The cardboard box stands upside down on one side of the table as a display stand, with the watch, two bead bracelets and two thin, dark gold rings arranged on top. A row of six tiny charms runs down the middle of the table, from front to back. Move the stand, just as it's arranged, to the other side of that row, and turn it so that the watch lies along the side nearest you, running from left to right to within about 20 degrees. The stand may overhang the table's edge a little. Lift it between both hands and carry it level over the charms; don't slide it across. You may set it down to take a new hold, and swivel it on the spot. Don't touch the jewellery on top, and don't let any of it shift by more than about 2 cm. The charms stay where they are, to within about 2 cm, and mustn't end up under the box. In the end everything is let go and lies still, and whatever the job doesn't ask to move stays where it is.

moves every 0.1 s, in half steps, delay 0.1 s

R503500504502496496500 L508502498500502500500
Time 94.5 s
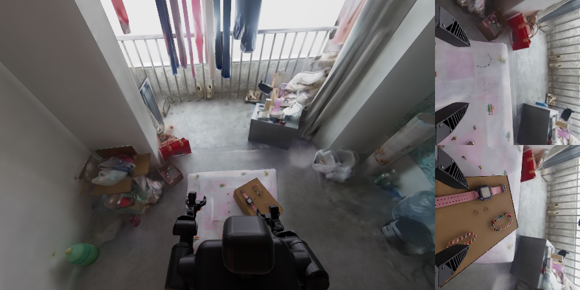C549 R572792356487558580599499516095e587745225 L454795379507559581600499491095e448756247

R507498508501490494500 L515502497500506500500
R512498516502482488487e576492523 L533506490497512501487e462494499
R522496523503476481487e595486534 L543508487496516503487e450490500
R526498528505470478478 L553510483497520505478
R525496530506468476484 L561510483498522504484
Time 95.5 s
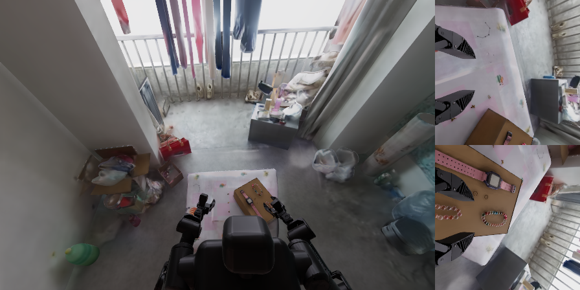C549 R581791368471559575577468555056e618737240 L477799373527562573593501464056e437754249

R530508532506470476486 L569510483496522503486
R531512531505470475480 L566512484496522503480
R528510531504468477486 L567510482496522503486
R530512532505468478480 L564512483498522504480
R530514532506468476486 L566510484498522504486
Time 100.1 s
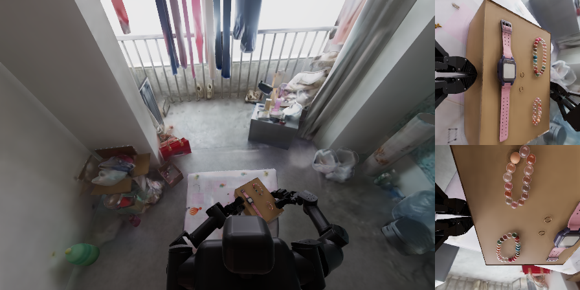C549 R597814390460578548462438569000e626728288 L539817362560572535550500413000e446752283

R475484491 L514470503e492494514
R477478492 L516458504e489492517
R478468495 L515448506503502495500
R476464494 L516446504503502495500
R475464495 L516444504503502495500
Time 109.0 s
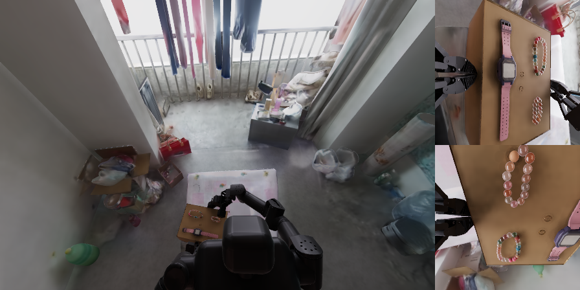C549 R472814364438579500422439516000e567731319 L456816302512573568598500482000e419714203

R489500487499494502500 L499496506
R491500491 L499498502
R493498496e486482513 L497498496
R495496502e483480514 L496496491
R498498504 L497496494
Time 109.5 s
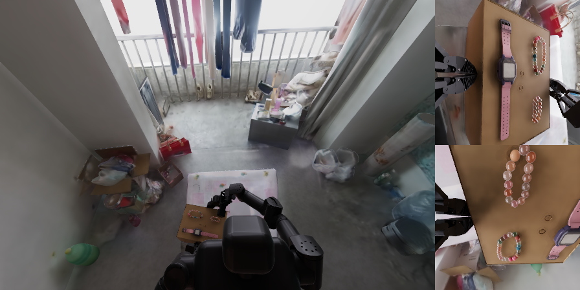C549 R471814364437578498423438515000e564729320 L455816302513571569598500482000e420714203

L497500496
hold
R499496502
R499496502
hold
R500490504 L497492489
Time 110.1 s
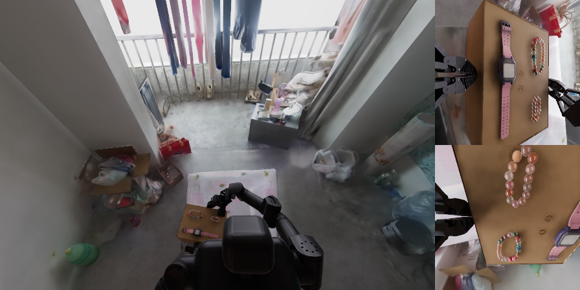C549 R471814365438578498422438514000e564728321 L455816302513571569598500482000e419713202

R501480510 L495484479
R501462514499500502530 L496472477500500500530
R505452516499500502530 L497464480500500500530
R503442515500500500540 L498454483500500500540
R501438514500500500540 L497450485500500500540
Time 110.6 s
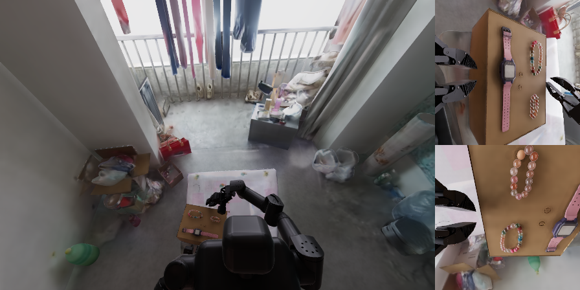C549 R471807367438578497422439514025e566726322 L454810297513571569598500482025e418706200

R498436512501502503540 L498452487500500500540
R500438512502502501540 L498454487500500500540
R502450508502500501537e526482514 L499460490500500500537
R500458509501500503525e519478515 L500468491500500500525
R504476509501500498513 L499478493500500500513
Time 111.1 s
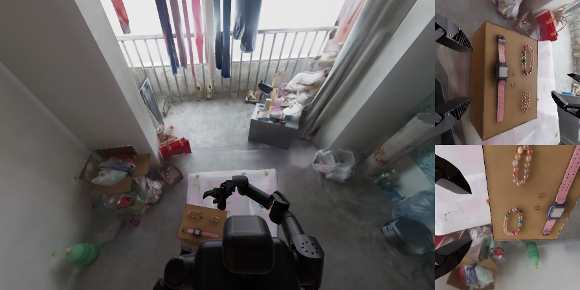C549 R471793369437578497423438515085e573724324 L454799294512571569598500482085e417696198

R503486504 L500484496
R502492501 L500492500
R503496504
R503498504
R503498504
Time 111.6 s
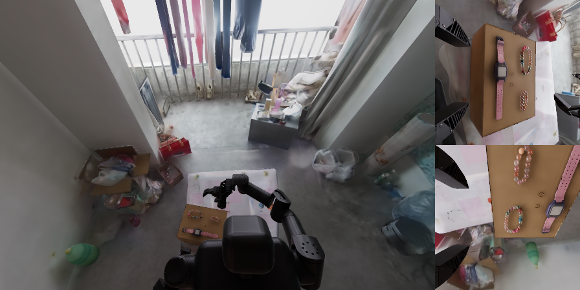C549 R471790369438578497422439514095e574722325 L454797293512571569598500482094e417693197

R503498504
R503500504
hold
hold
hold
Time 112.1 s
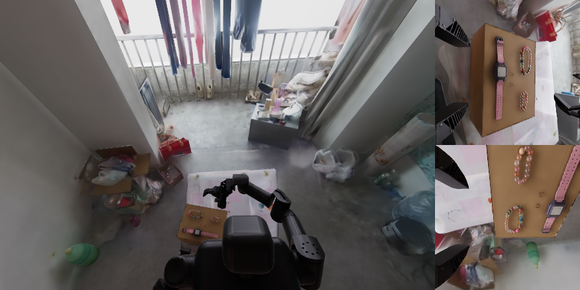C549 R472790369438578497422438514095e574722325 L454797294512571569598500482094e416693197

hold
hold
hold
hold
hold
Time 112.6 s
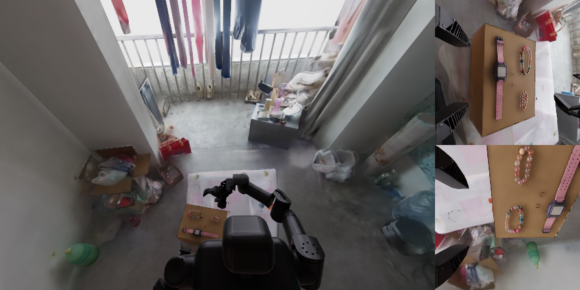C549 R472790369438578497422439514095e574722325 L454797294512571569598500482094e416693197

done
